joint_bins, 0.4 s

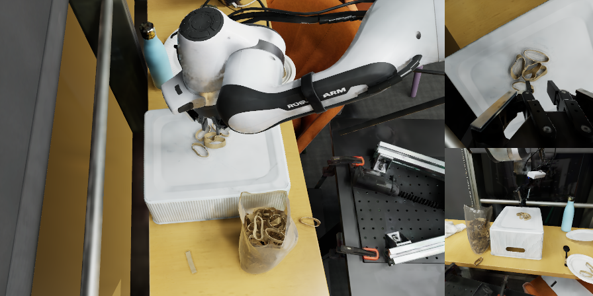R joints -6 33 -1 -86 -2 119 -79, 698 -89 238, -1 -4 -100, -96 28 0, 32. Camera 640 332 985, 4 -44 -90, -100 -6 -1

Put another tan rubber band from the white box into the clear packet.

131 129 125 130 130 126 128 91
